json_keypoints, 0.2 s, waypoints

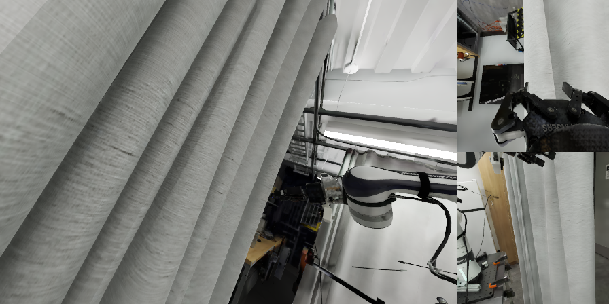R 479 -202 543, 87 6 -48, -6 100 1, 85. Camera 233 463 495, 65 -73 19, -73 -54 42
{"arm": {"points": [374.0, -208.7, 601.0, 482.3, -254.4, 543.0, 475.6, -149.2, 543.6]}}

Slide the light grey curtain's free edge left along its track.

{"arm": {"points": [422.2, -210.6, 601.4, 527.8, -232.6, 542.2, 525.2, -178.3, 542.3]}}
